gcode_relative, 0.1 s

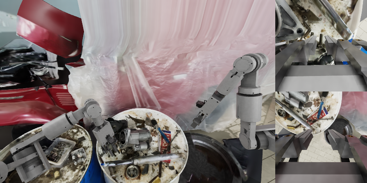R 558 -290 269, 15 16 -98, 71 -70 0, 41. L 533 159 36, -15 -23 -96, -81 58 -2, 21. Base. Camera 102 2 786, 82 1 -58, 1 -100 -1

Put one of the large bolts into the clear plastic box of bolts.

T1 G91 G1 X0.0 Y0.0 Z0.0 A0.0 B0.0 C0.0 S40.4
T2 G91 G1 X0.2 Y-0.7 Z-2.1 A0.0 B0.1 C0.2 S21.1
